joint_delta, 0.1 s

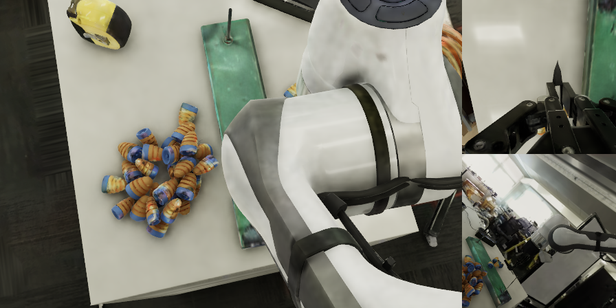R joints -4 27 6 -105 -6 130 -1, 644 21 65, -1 -2 -100, -10 99 -2, 13. Camera 462 148 700, 26 -2 -97, -8 -100 0

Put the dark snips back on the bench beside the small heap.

R474476505402512577466490
